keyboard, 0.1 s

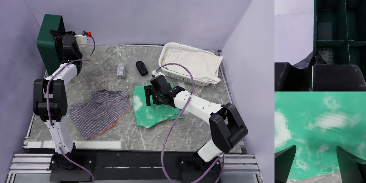R 124 880 457, -15 83 54, 98 4 21, 83. L -395 659 710, -54 -4 84, -11 99 -2, 3. Camera 964, 2 87 50, 100 -3 0

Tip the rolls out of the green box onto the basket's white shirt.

R> f4 s1 L> f2 x3
